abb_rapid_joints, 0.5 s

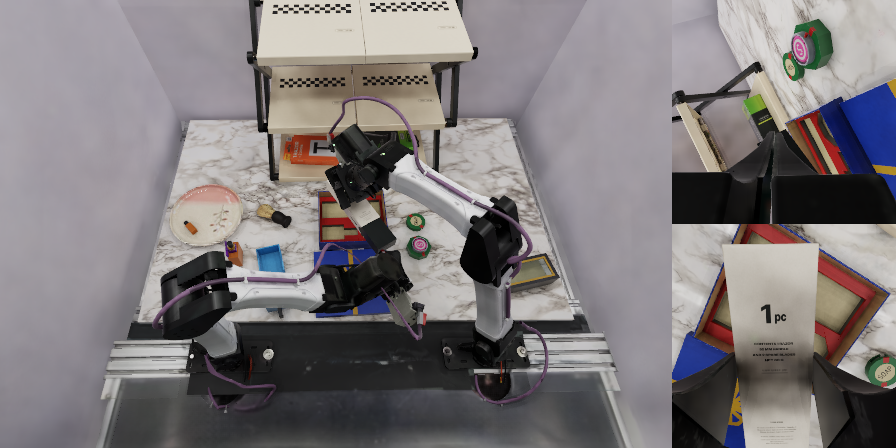R joints 43 115 107 -52 7 10, 357 7 147, 43 26 -86, 51 -86 0, 55. L joints -75 90 51 6 -17 80, 194 -93 140, 49 -70 -52, -28 44 -85, 0. Camera -179 54 929, 51 -1 -86, -1 -100 0
T_ROB_R: MoveAbsJ [42.7,115.2,107.0,-52.0,6.5,9.9], vmax, fine, tool0;
T_ROB_R: g_MoveTo 55.4;
T_ROB_L: MoveAbsJ [-75.3,89.7,51.1,5.9,-16.9,79.9], vmax, fine, tool0;
T_ROB_L: g_MoveTo 0.0;

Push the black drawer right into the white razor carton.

T_ROB_R: MoveAbsJ [42.8,115.2,107.0,-52.3,6.8,10.1], vmax, fine, tool0;
T_ROB_R: g_MoveTo 42.0;
T_ROB_L: MoveAbsJ [-74.8,92.4,48.5,12.2,-17.5,81.0], vmax, fine, tool0;
